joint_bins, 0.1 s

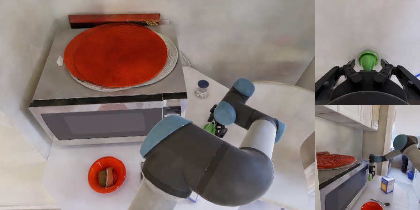R joints -206 -39 72 -114 -79 50, 729 -151 25, -5 23 -97, -97 -24 -1, 85. Camera 129 -9 912, 61 11 -78, 18 -98 -1

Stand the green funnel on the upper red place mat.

128 128 128 127 128 128 255
